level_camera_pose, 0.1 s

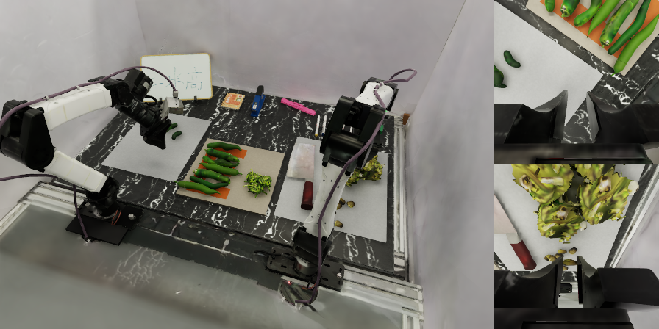R 338 716 696, 6 99 12, 97 -2 -26, 22. L -276 699 772, 55 82 17, 29 0 -96, 27. Camera 829, -1 72 69, 100 1 0
R584679424506599512597498474022 L431675443555582517529500404027

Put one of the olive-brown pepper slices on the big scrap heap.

R593680439507599516592500461018 L431675443555582517529500404028
